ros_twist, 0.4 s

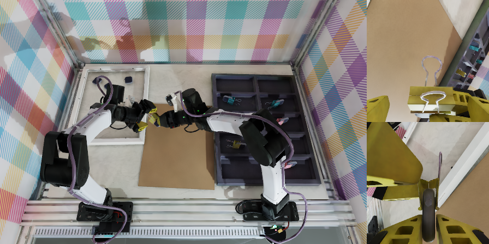R 333 108 118, 12 87 -47, 55 -46 -70, 10. L 349 152 123, 32 -65 -69, 44 -54 72, 73. Camera -167 10 960, 51 0 -86, 0 -100 -1

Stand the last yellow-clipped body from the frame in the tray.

right_twist: {linear: {x: -0.064, y: -0.129, z: -0.041}, angular: {x: -0.46, y: -0.42, z: 0.20}}
right_gripper: {position: 0.000}
left_twist: {linear: {x: -0.056, y: 0.069, z: 0.058}, angular: {x: 0.70, y: -0.67, z: -0.46}}
left_gripper: {position: 0.072}
